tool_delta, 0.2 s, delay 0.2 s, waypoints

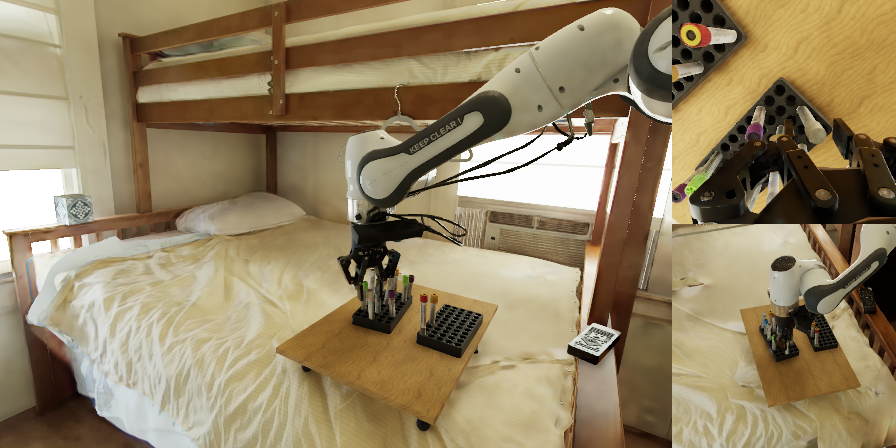R 85 322 748, 8 100 2, -96 8 -28, 41. Camera 617, 1 22 98, 100 -3 0

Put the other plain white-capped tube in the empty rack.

R502495497500499499499
